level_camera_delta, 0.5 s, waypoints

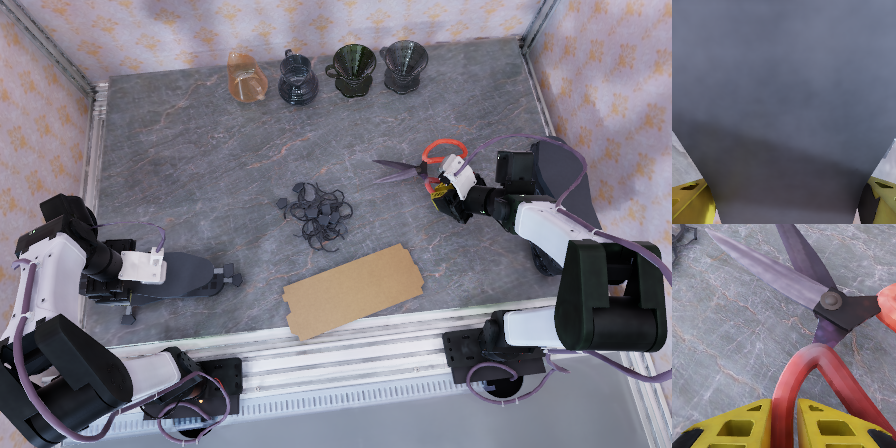R 209 817 352, -61 67 42, 60 4 80, 10. L -435 801 168, -8 100 -2, 7 -1 -100, 66. Camera 878, -2 94 33, 100 2 0

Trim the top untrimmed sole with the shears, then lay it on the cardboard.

R450411461429529503490 L614477506500531500460
